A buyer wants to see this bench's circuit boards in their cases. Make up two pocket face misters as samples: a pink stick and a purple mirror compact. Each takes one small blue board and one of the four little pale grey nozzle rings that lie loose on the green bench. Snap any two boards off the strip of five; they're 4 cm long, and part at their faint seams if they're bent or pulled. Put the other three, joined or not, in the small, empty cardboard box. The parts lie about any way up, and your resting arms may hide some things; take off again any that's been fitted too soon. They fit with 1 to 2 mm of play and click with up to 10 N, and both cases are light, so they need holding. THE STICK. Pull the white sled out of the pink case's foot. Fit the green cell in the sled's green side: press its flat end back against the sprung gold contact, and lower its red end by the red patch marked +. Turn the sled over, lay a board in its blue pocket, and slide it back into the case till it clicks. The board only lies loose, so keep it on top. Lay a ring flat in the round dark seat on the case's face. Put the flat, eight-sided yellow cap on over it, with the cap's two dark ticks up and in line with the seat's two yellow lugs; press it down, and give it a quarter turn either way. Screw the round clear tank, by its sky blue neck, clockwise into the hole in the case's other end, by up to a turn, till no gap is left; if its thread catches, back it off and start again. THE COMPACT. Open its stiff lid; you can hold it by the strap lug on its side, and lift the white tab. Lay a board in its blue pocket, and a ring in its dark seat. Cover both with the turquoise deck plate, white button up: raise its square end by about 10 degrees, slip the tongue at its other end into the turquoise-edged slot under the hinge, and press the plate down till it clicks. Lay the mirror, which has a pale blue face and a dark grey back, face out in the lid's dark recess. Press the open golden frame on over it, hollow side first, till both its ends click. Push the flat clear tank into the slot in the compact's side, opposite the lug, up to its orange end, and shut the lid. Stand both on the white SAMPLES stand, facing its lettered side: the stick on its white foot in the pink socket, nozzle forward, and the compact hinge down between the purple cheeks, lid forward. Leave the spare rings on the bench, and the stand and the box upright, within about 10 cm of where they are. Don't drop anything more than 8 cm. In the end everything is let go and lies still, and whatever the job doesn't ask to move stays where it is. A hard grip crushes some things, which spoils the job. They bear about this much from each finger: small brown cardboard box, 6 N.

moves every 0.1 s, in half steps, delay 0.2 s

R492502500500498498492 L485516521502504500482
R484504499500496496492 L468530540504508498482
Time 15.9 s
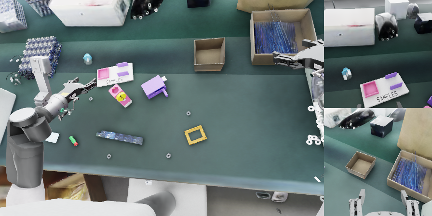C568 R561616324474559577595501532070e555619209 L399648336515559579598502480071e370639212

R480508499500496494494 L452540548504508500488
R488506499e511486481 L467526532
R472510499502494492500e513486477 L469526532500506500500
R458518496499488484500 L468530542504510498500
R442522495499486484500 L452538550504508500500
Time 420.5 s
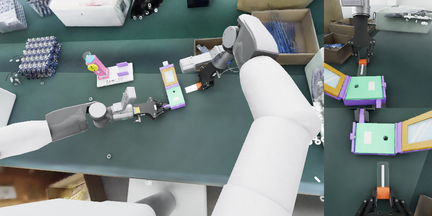C568 R506683336459590489478502598023e534589271 L473684316589541520522499403010e357610267

hold
hold
hold
hold
R498500500
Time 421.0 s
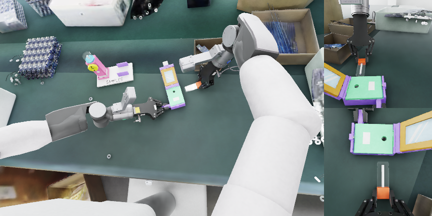C568 R506683337458590490478501598023e534589271 L473684316589541520522499403010e357610267

R496502500500500502490
R490502496498502504490
R488504495
R488506493
R486504495
R488504495
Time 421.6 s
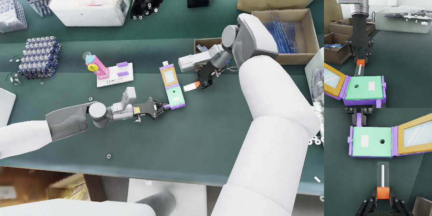C568 R504683337457590490479501598023e534589271 L473684316589541520522499403010e357610267

R490502494
R488502495
R484502493
R478500491e498484504
R478498495e496482506
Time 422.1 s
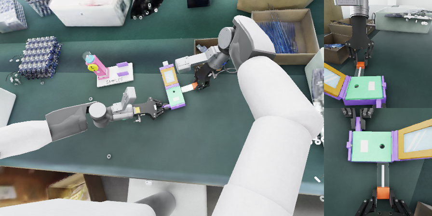C568 R501683336457590490480501598023e535589271 L473684316589541520522499403010e357610267

R484498495
R478498495500498502490
R478498495
R478500495
R476498495500498500490
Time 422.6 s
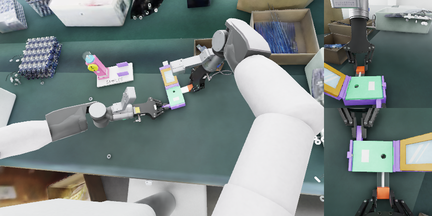C568 R496684334457589490479501598023e535586272 L473683316589541520522499403010e357610267

R478498495
R472498493
R468498492498496502490
R467498490498494502490
R474498493
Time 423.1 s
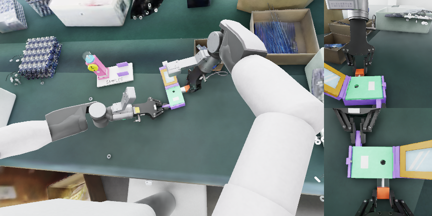C568 R493684334458590490479501598023e535586272 L472684316589541520523499403010e357610267

R476498493
R472498491
R476498493
R480498495e494488506
R478498493e492488506
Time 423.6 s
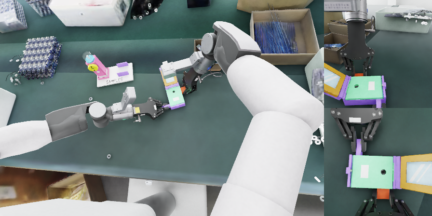C568 R489684333458590489477502597023e534585273 L472684316589541520522499403010e357610267

R478498493
R478498493
R478498493500496504490
R478498493500496504490
R480498491498496504490
